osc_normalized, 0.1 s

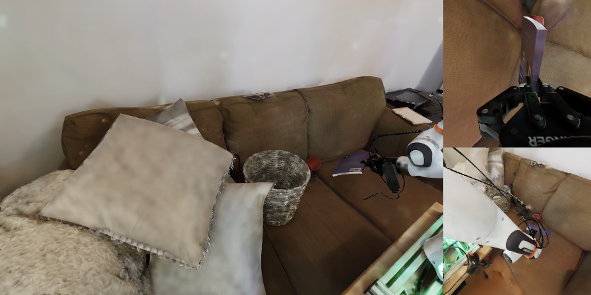R 441 -457 154, 84 -4 -54, 53 26 81, 13. Camera 79 707 864, 69 -45 -57, -52 -85 5

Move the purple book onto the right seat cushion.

[-0.040, -0.078, -0.050, 0.013, 0.017, -0.066, 1.00]
